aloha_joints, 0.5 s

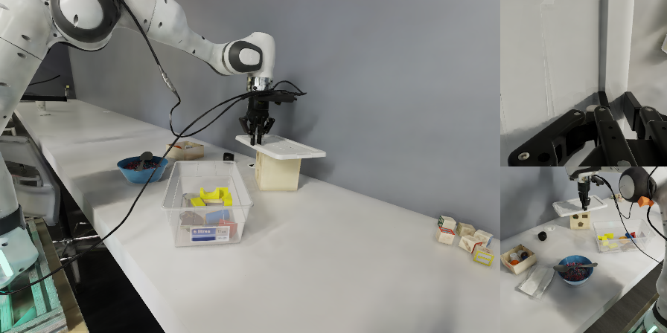R joints -8 31 -6 -76 2 106 -85, 691 -163 174, -2 -2 -100, -95 32 2, 21. Camera 60 -749 367, 68 66 -32, 71 -71 6
[-0.143, 0.533, -0.109, -1.322, 0.032, 1.859, -1.484, 0.24]

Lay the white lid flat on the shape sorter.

[-0.160, 0.546, -0.103, -1.338, 0.056, 1.903, -1.504, 0.00]
